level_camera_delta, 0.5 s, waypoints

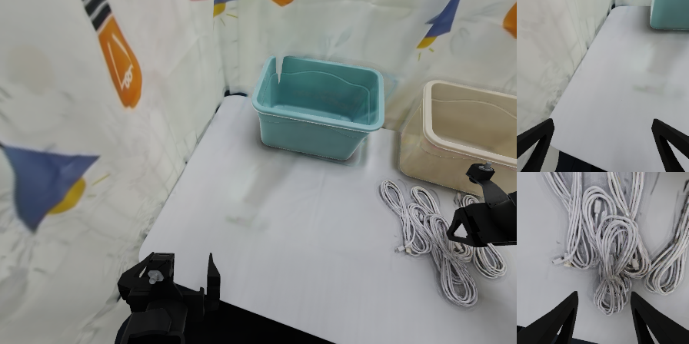R 409 453 121, 0 100 1, 100 0 5, 52. L -139 437 71, -7 53 85, 99 12 1, 99. Base. Camera 557, 0 86 50, 100 0 0

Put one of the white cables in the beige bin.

R512507481498507500501 L500500500500500500500 B500500500
